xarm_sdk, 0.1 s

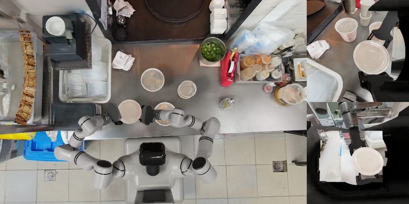R 274 58 91, 10 57 -81, 99 -17 0, 62. L 264 185 88, 13 -36 -92, -94 -35 0, 62. Camera 201 -3 1537, 10 -1 -100, -4 -100 1
right.set_servo_cartesian([274.3, 58.5, 91.3, -179.9, -35.5, 80.1])
right.set_gripper_position(850)
left.set_servo_cartesian([263.9, 185.1, 88.0, 179.9, -22.7, -69.6])
left.set_gripper_position(850)

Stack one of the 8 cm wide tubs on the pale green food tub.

right.set_servo_cartesian([282.6, 55.0, 107.9, -180.1, -36.2, 80.3])
left.set_servo_cartesian([272.3, 176.8, 103.6, 179.9, -23.3, -70.0])
